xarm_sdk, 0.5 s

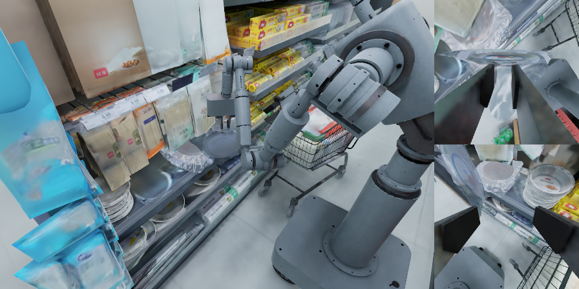R 390 -52 241, 58 42 -70, 58 -82 -1, 82. L 454 210 266, 11 -9 -99, -66 -75 0, 21. Camera -89 891 850, 52 -60 -61, -76 -65 0
right.set_servo_cartesian([389.6, -51.6, 241.5, -178.8, -45.3, 34.3])
right.set_gripper_position(796)
left.set_servo_cartesian([453.9, 210.1, 265.8, -179.8, -8.1, -41.6])
left.set_gripper_position(204)

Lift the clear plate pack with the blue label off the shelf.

right.set_servo_cartesian([373.4, 68.7, 230.8, -179.7, -57.7, 44.2])
right.set_gripper_position(694)
left.set_servo_cartesian([450.5, 167.8, 262.7, -179.7, -8.1, -44.9])
left.set_gripper_position(0)
